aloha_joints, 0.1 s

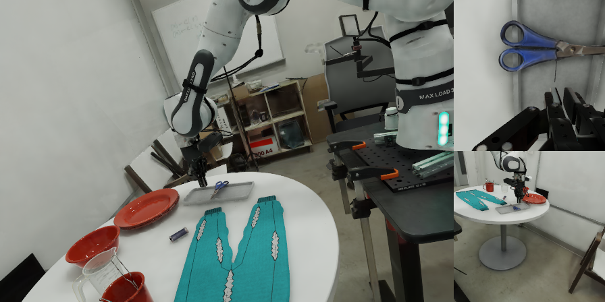R joints -16 53 -2 -89 2 145 -4, 668 -199 55, 2 0 -100, 23 97 0, 12. Camera 346 679 439, 21 -93 -30, -95 -11 -30
[-0.271, 0.923, -0.027, -1.560, 0.028, 2.531, -0.075, 0.14]

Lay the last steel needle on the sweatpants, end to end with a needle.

[-0.270, 0.923, -0.028, -1.561, 0.028, 2.534, -0.067, 0.14]
